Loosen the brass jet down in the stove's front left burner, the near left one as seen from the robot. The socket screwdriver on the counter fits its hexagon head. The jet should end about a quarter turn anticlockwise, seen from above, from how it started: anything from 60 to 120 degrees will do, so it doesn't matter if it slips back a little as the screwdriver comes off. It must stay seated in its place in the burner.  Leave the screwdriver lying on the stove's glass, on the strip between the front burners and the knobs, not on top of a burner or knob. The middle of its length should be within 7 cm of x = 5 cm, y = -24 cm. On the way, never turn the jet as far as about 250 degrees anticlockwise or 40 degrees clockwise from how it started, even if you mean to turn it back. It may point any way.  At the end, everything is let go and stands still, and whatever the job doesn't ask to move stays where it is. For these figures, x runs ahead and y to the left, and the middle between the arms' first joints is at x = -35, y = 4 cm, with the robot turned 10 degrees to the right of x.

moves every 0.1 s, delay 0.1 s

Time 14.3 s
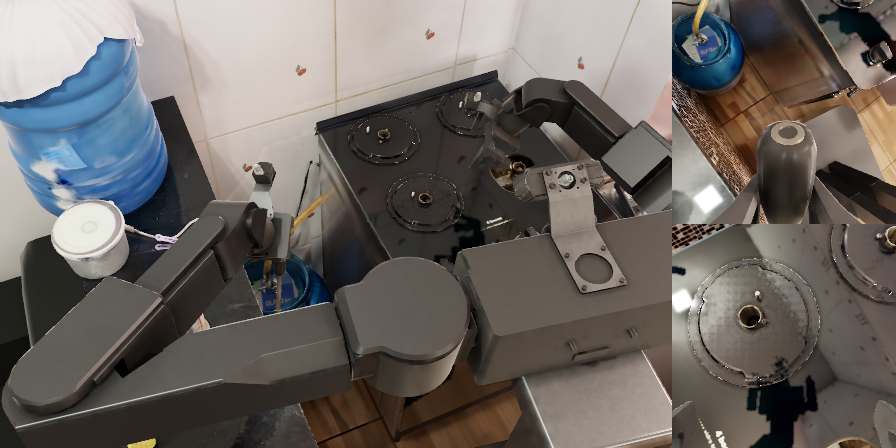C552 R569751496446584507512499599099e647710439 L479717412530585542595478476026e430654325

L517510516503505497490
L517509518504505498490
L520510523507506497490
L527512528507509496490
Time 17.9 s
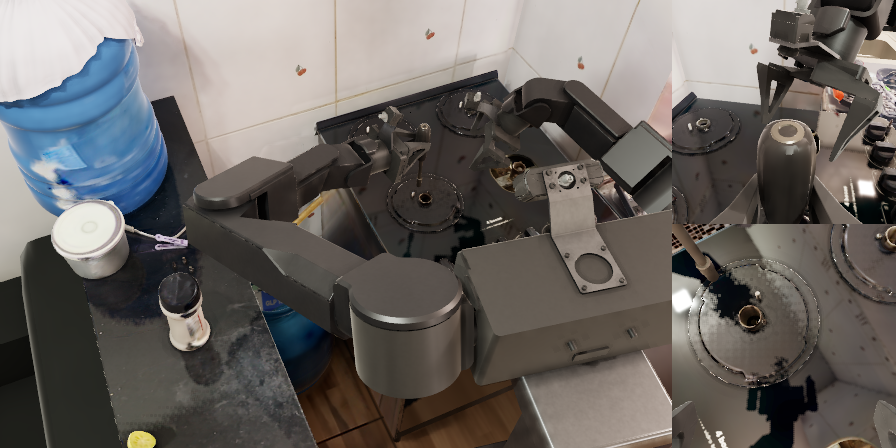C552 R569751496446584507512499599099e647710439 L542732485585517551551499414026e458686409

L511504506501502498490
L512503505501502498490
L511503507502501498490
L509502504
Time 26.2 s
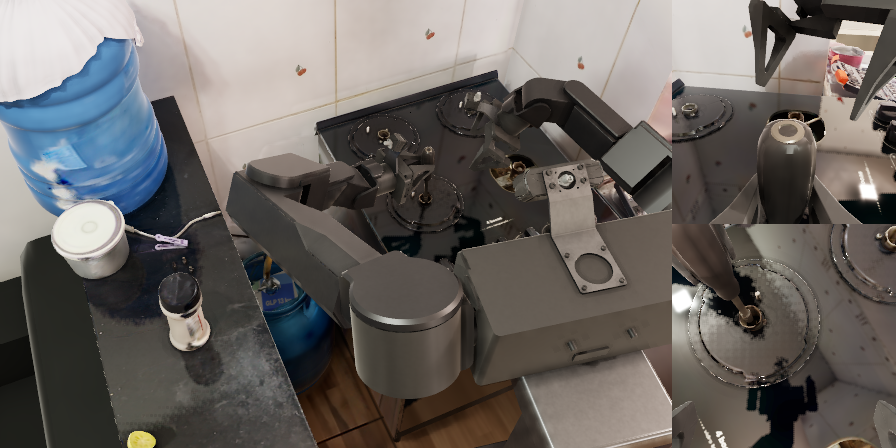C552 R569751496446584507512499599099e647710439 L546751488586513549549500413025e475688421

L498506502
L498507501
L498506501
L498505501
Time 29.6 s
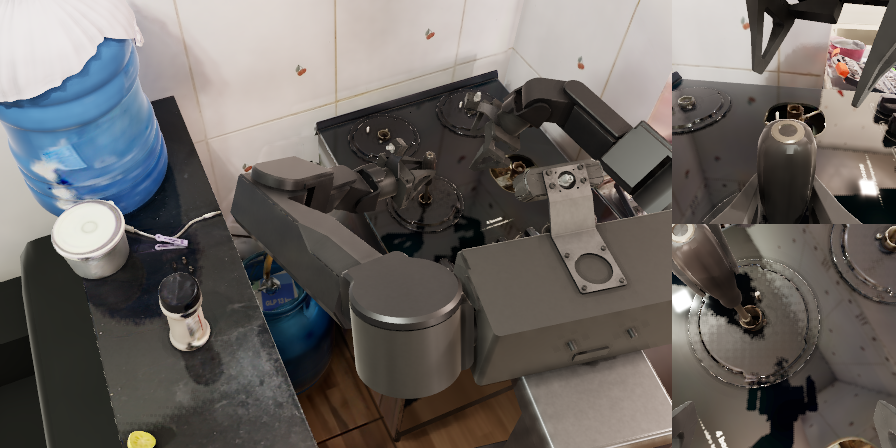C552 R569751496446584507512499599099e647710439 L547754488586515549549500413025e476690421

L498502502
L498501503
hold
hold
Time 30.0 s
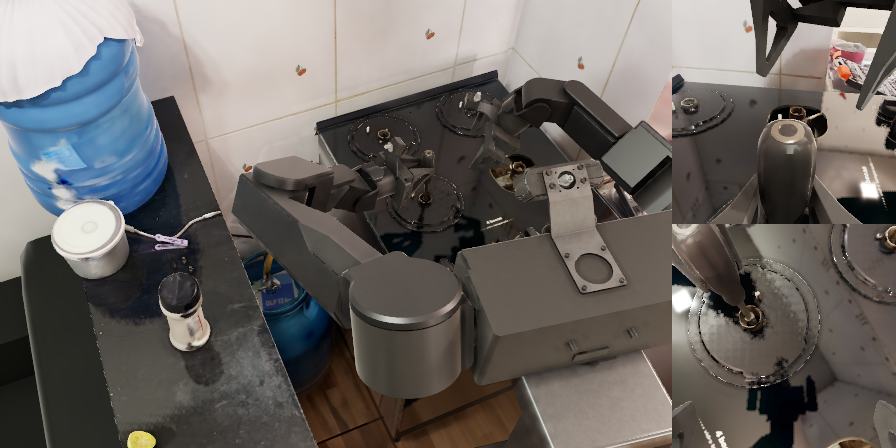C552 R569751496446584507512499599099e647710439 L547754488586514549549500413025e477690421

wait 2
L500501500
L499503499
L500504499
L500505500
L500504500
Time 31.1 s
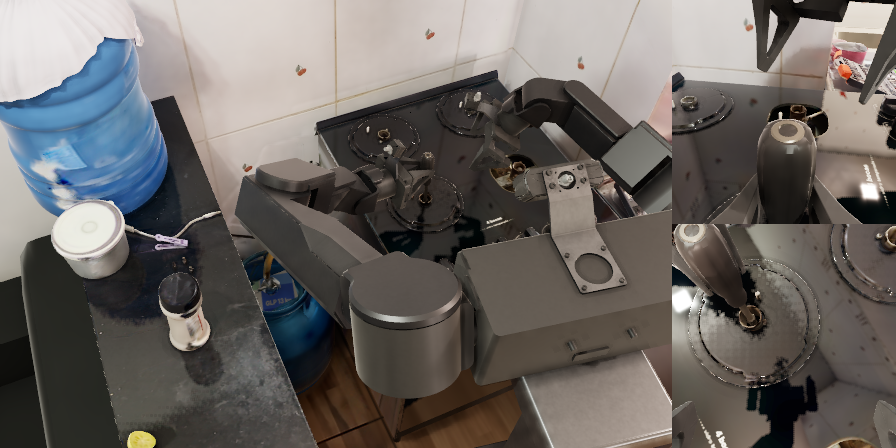C552 R569751496446584507512499599099e647710439 L547756489586513549550500413025e478691421

L503504500499501503490
L502504500e500503499
L500505499
L498506499
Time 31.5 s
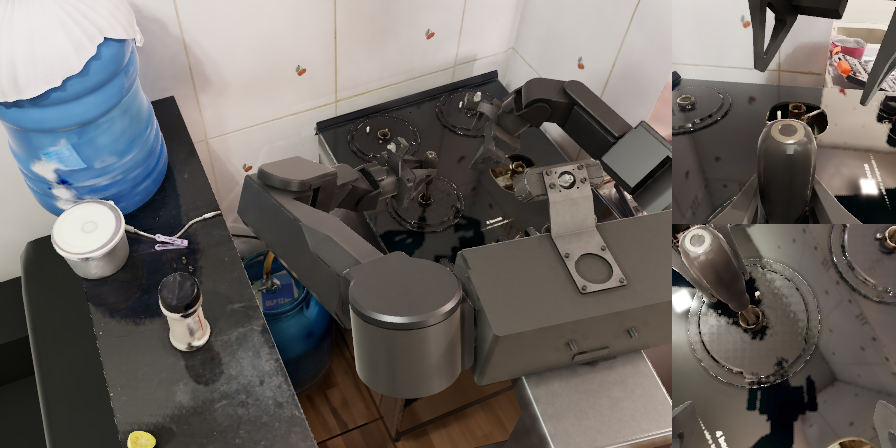C552 R569751496446584507512499599099e647710439 L548756489586515548549501413025e478691422

L497507499
L497507499
L498507498
L498507498
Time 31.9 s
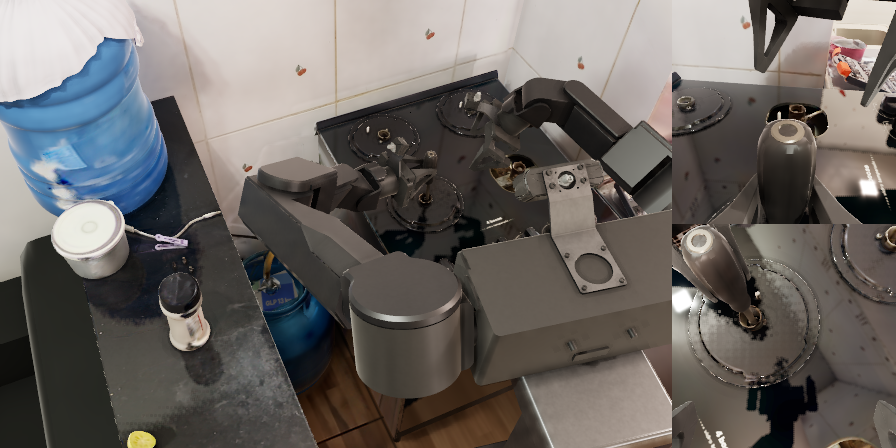C552 R569751496446584507512499599099e647710439 L548756489586515548549500413025e478692422

L498506498
L498506498
L498506498
L498506498
L498506498
L498506497
L498506498
L498506498
L498506497
L498506497
L498505498
L498504498
L498503498
L498502498
L498501498
L499500498
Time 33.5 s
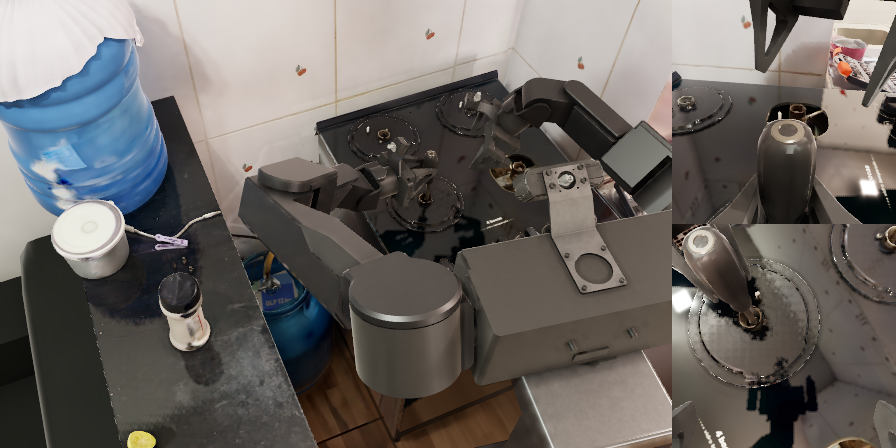C552 R569751496446584507512499599099e647710439 L548756489586515548549500413025e478692422

L498499498
L498498498
L495496497500500499490
L491494496501500497490
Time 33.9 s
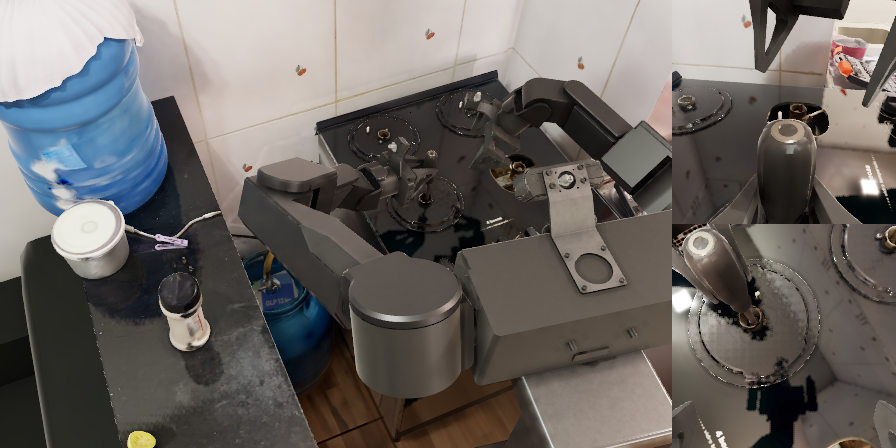C552 R569751496446584507512499599099e647710439 L548756489586515549549500413025e478692421

L491495496501500497490
L491493497502500497490
L493489496503500496490
L494491497502500496490
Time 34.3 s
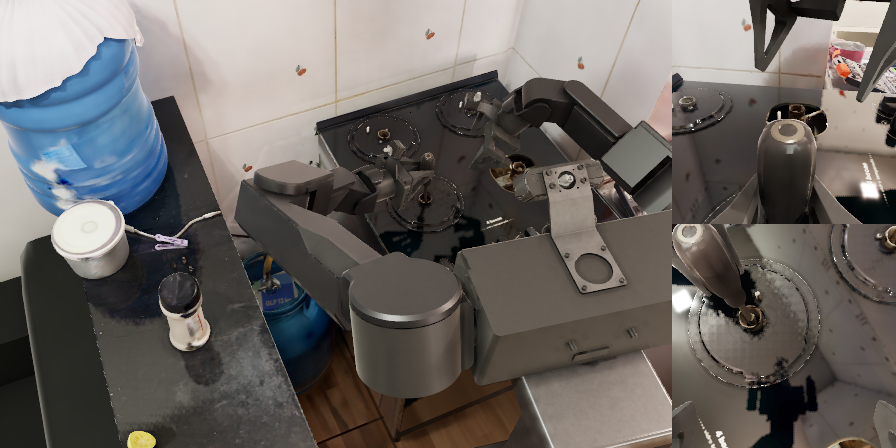C552 R569751496446584507512499599099e647710439 L546756488586512549549500413025e477693421

L497494499
L498497501
L499498501
L498497502
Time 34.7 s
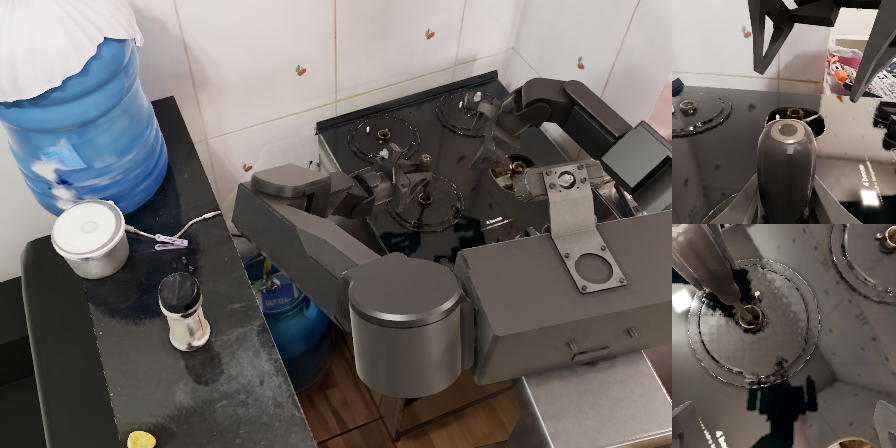C552 R569751496446584507512499599099e647710439 L545755487587510549549500413025e476693420

L499496502
L499496501
L499496501
L499496501
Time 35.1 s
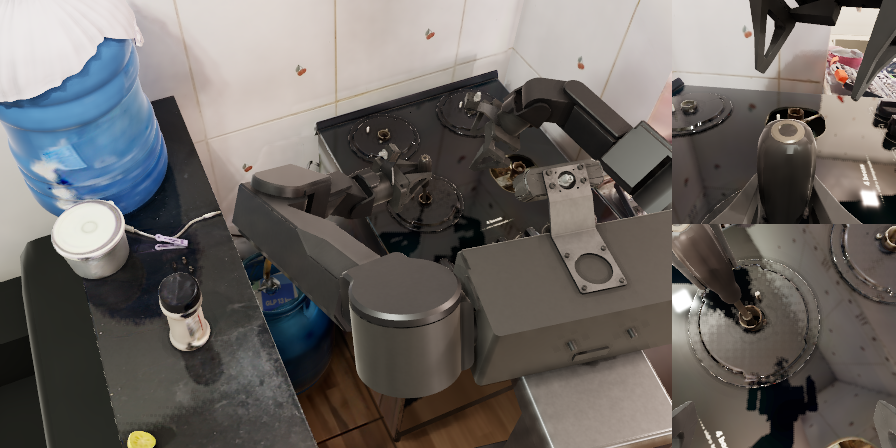C552 R569751496446584507512499599099e647710439 L545756487587509549549500413025e476693420

L499496501
L500496501
L500496501
L501496501
L500497501
L500497501
L500498501
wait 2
L499497501
L498495501
L498493501
L498491501
L497494501
L497499501
L497502501
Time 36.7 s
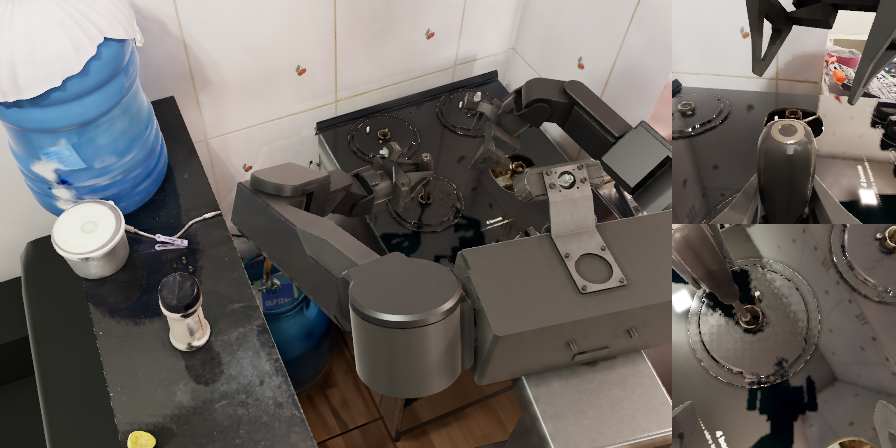C552 R569751496446584507512499599099e647710439 L546755487587510548548500412025e476693420

L497504501
L498503502
L498502503
L499502502
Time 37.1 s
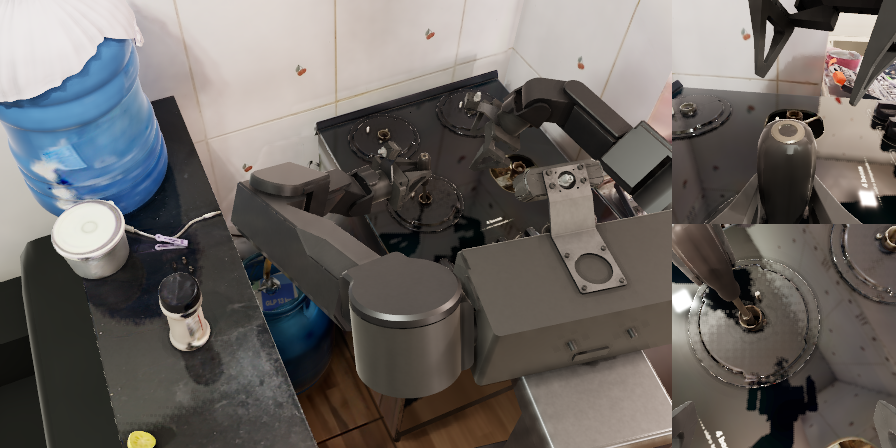C552 R569751496446584507512499599099e647710439 L545754487587509548548500412025e476693420

hold
hold
L500503501
L500505501
L501506500
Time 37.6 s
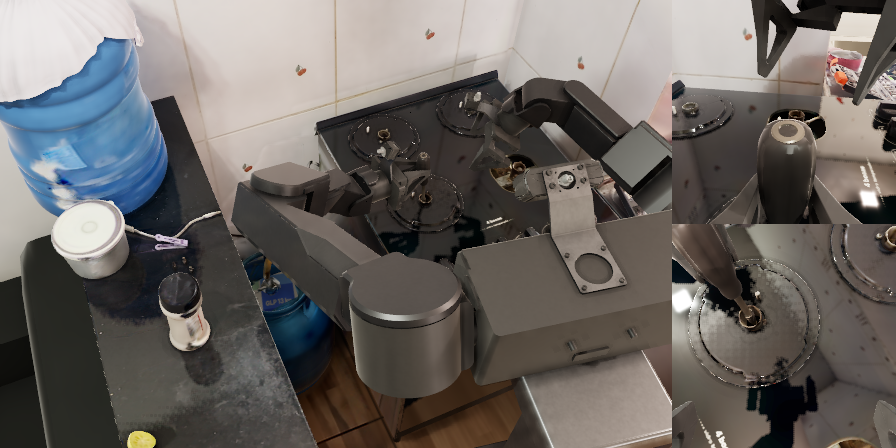C552 R569751496446584507512499599099e647710439 L544755488587509549549500413025e476693420

L501505499
L501504499
L501504499
L503505500498500502490
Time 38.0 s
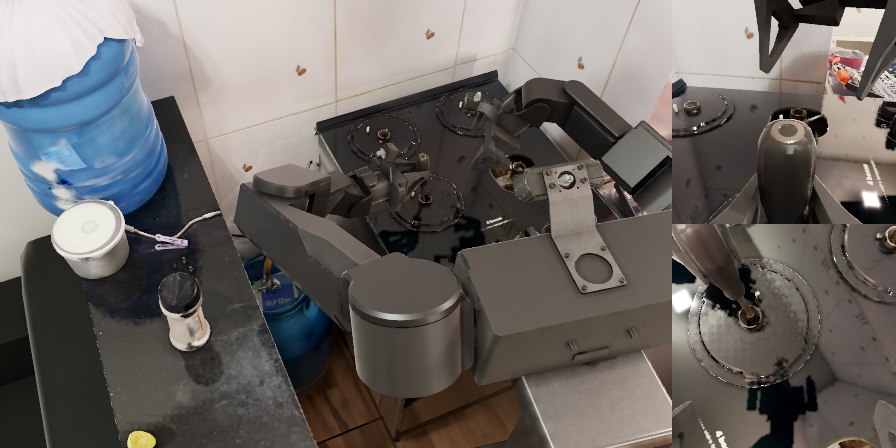C552 R569751496446584507512499599099e647710439 L544756488587509549549500413025e477694420

L505505500497500504490
L507505501497500505490
L508506501498501506490
L506507499498501504490
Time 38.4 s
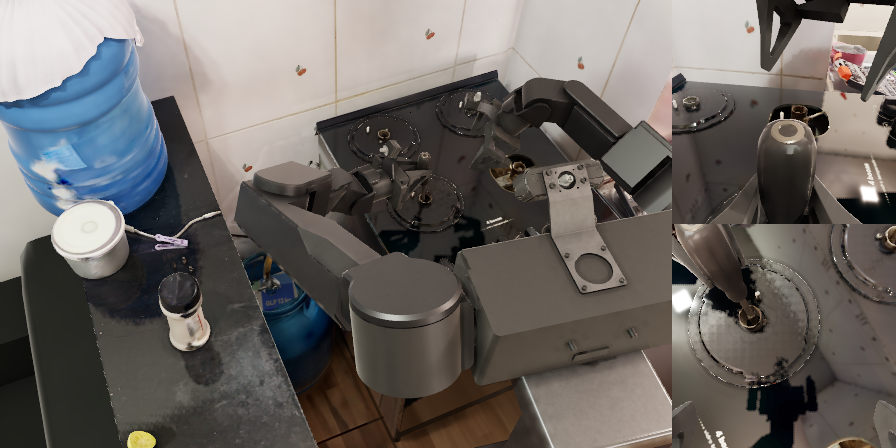C552 R569751496446584507512499599099e647710439 L545756489586512549550499413025e477693420

L504507498499500503490
L502508498
L501509498
L501509498
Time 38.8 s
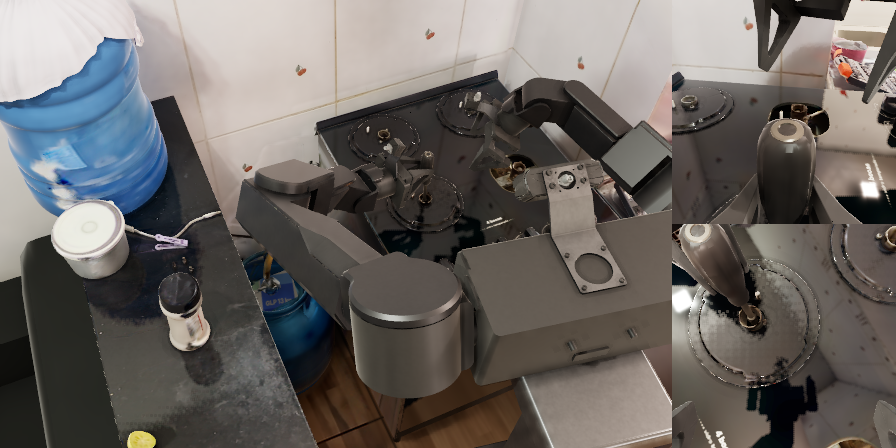C552 R569751496446584507512499599099e647710439 L546756489586514549549500413025e477692421

L501509498
L501509498
L501509498
L501509498
L500509498
L501509498
L501509498
L500509498
L500509498
L500509498
L500509498
L500509498
L500508498
L500508497
L501507497
L501507497498500503490
L501507497498500503490
L500502498
L499501498
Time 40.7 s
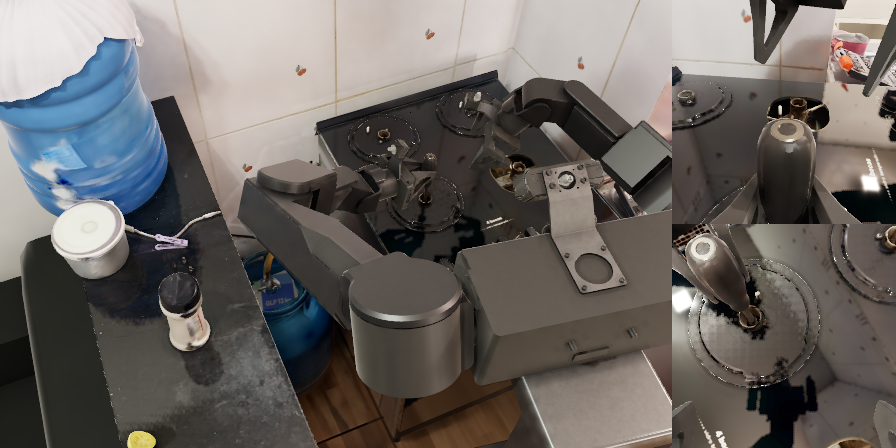C552 R569751496446584507512499599099e647710439 L548757489586517549549501413025e478693421

L500500498
L500500498499501501490
L500499498
L500499498
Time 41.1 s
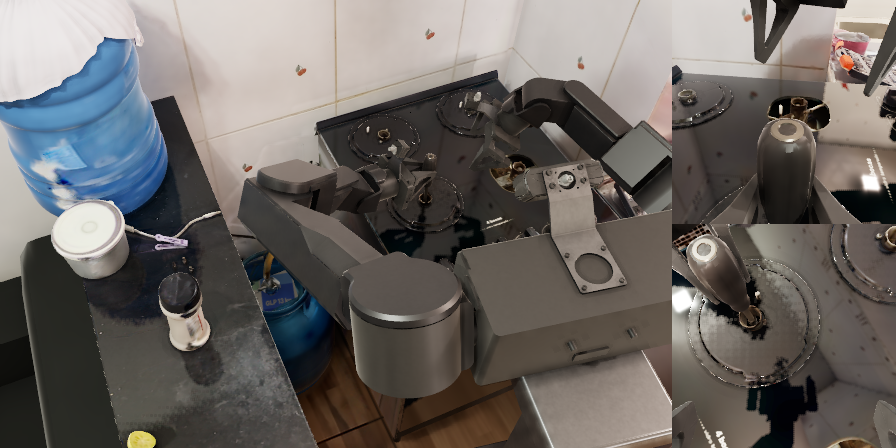C552 R569751496446584507512499599099e647710439 L548757489586517549550501413025e478692421

L500500497498500502490
L501501497
L500500496
L498500497
L499500496
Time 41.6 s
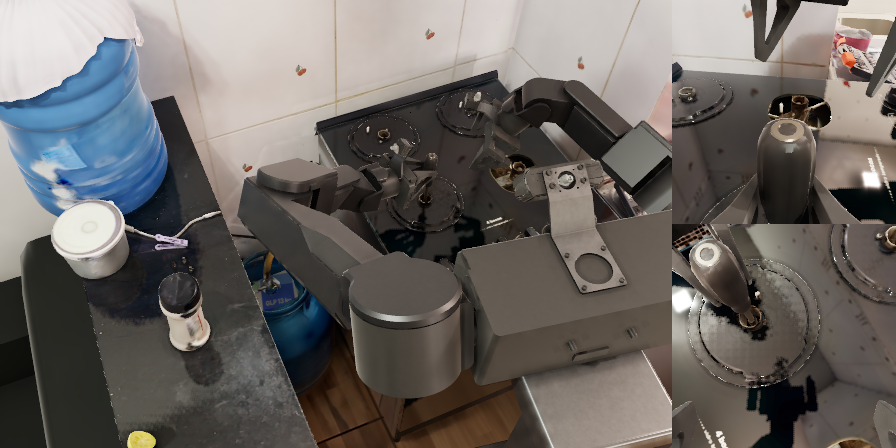C552 R569751496446584507512499599099e647710439 L548757489585519549550501413025e478692421

L499500496
L499501496
L499501497
L499501497
L499501497
L499501497
L499501497
L499501497
L499501497
L499502497
L498502497500501499490
L498503498
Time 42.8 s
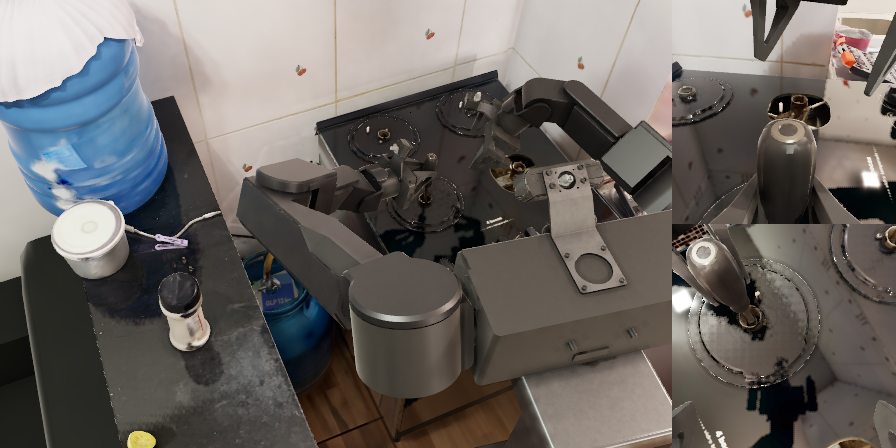C552 R569751496446584507512499599099e647710439 L548757489585519549550501413026e478692421

L498503500
L499503500500500500490
L498504500
L498505500501500500490
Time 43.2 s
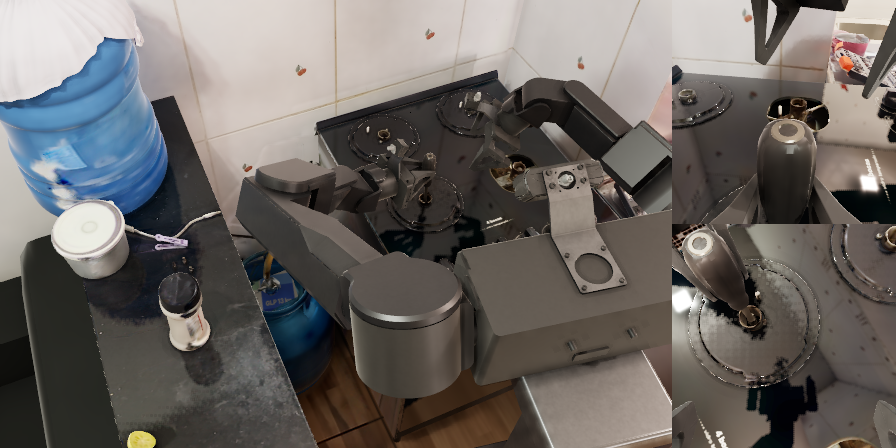C552 R569751496446584507512499599099e647710439 L547757489586517549550500413026e478692421

L498505500
L499506500
L500506500
L500505500
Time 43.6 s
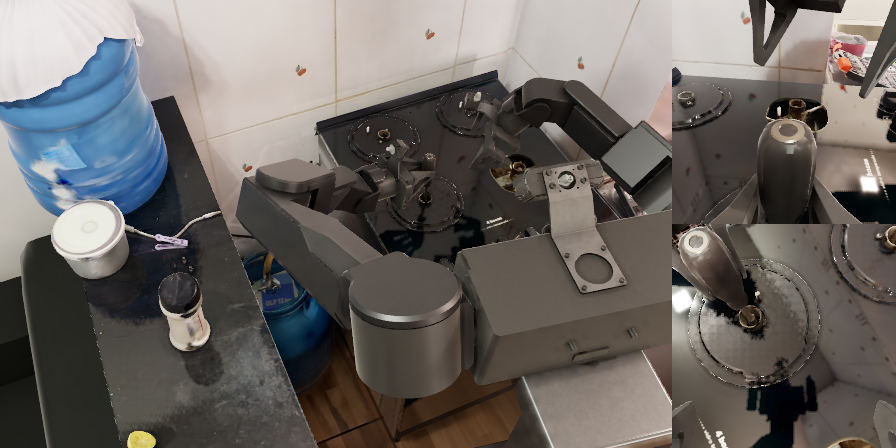C552 R569751496446584507512499599099e647710439 L547757489586516548549501413026e478692421

L500505500
L500505500
L500505500
L500504500
L500502500
L500502500
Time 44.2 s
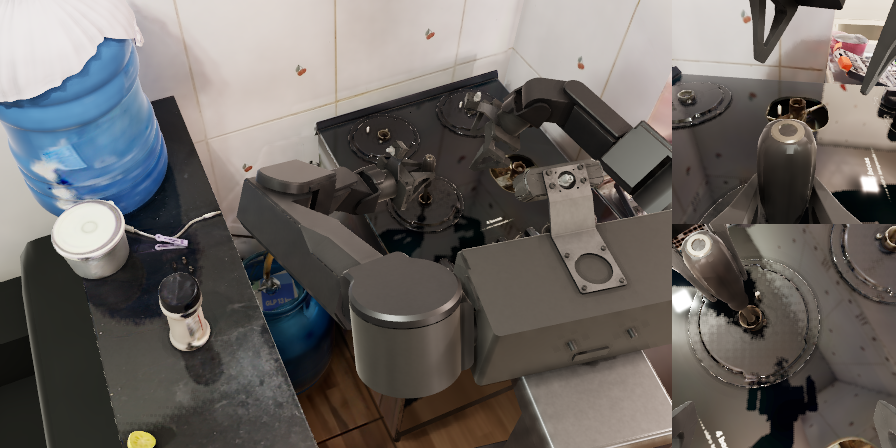C552 R569751496446584507512499599099e647710439 L547757489586516549549501413026e478692421

L499502500
L499502500
L499502500
L500502500
L499502500
L499502500
L499502499
L499502499
R510490502 L500502499499497500490
R521479504 L501502500499493500490
R522478506 L500502498499494500490
R526474509 L498502497499494500490
R524471505 L497501497499492500490
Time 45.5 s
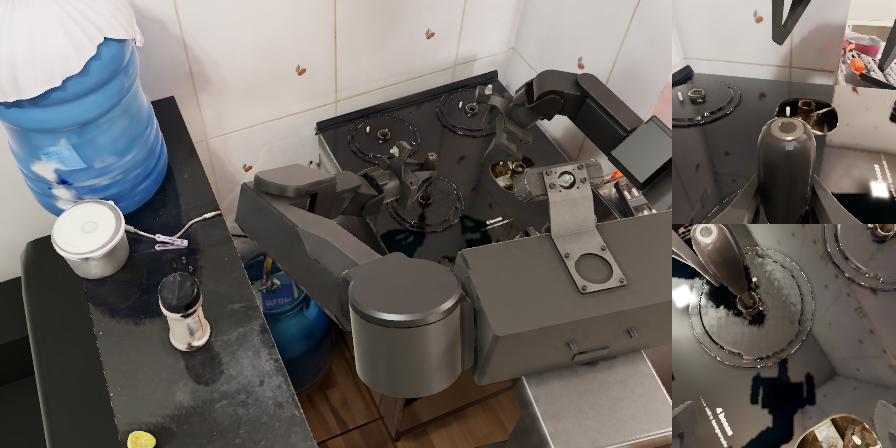C552 R574748497447584507512500599099e651708439 L548757489583516554554501416025e477693420

R518477504 L496502496499493499490
R521477506504506505500 L496502496499493499490
R521477502505510509500 L496502497498491500490
R527477498506513510500 L496501497498493500490
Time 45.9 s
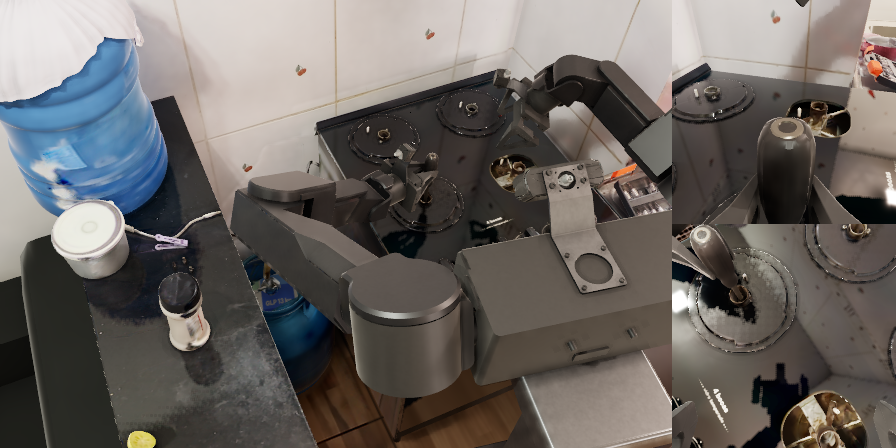C552 R582738500444582512518498598099e657705437 L548757490576516563563501423025e475695418

R530482496505515510500 L496501496499495499490
R526482495506514510500 L496501496499496499490
R525482495507513510500 L496501497499496499490
R526481496507514509500 L496502497498496499490
